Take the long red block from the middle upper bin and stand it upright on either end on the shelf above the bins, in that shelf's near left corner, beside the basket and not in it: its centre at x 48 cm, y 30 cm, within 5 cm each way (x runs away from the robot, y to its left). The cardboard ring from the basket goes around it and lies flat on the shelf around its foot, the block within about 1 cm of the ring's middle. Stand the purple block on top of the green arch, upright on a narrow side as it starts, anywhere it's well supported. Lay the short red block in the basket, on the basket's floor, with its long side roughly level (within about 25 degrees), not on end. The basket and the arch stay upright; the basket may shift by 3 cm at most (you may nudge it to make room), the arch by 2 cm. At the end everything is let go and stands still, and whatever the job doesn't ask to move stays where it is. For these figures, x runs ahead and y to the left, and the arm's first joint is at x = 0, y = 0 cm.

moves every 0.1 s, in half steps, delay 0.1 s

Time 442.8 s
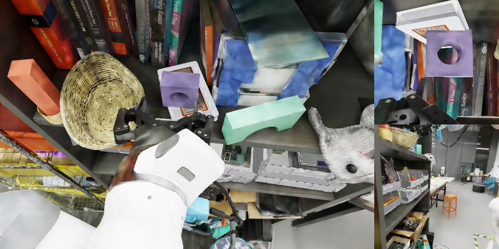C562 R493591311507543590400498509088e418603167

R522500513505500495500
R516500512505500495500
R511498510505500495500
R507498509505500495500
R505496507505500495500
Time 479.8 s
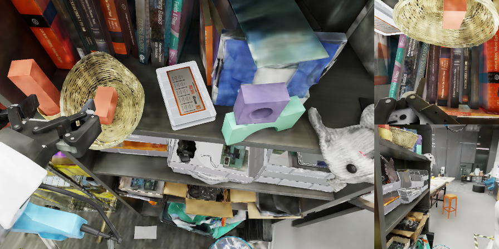C562 R452580304509543590400500510088e398607153

R502516458492506501500
R504516458492506501500
R503516464492506501500
R504516470492506499500
R505516475492506499500
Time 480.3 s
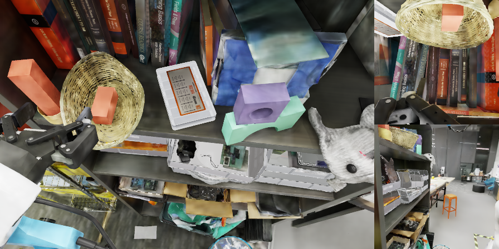C562 R451580301508543590400500509088e397608150

R505516476492506499500
R507514479492506499500
R507514479492506499500
R505510480494506501500
R502506486
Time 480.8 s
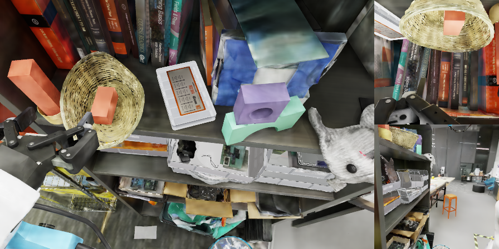C562 R452581299510545589401500511088e396609150

R499504494
hold
R497502504
R497500504
hold
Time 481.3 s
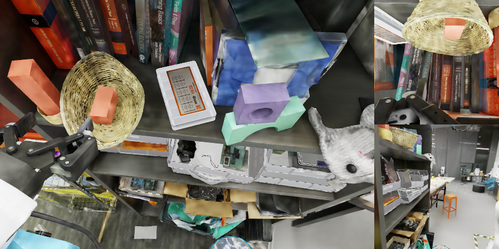C562 R452582298511546588401500512088e395609149

hold
hold
hold
hold
hold
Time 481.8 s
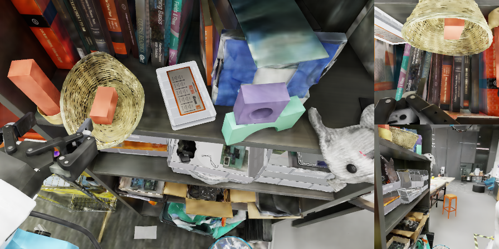C562 R452582298511546588401500512088e395609149

hold
hold
hold
hold
hold
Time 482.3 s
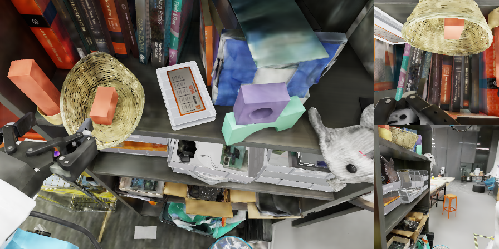C562 R452582298511546588401500512088e395609149

hold
hold
hold
hold
hold
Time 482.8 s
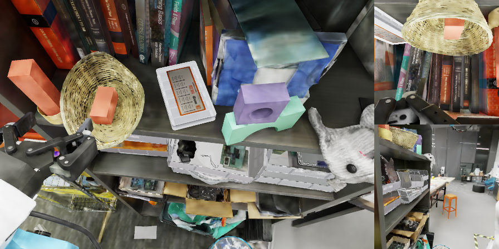C562 R452582298511546588401500512088e395609149

done
